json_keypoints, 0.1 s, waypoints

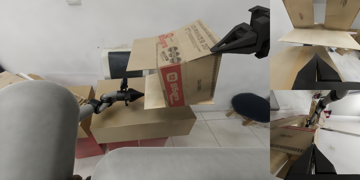R 340 -151 423, 8 86 -50, 0 50 87, 2. L 467 19 113, 3 -100 4, -100 -3 0, 0. Base. Camera 64 60 548, 71 -1 -70, 0 -100 1
{"right": {"points": [330.8, -254.9, 482.5, 339.8, -156.7, 413.2, 339.9, -145.8, 432.2]}, "left": {"points": [463.1, 138.5, 108.9, 456.7, 18.3, 113.2, 476.7, 18.9, 113.1]}, "base": [0.0, 0.0, 0.000]}

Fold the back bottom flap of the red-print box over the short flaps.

{"right": {"points": [330.8, -254.4, 483.4, 339.7, -156.0, 414.5, 339.8, -145.9, 431.7]}, "left": {"points": [462.9, 108.5, 147.5, 456.7, -11.7, 153.2, 476.7, -11.0, 153.1]}}
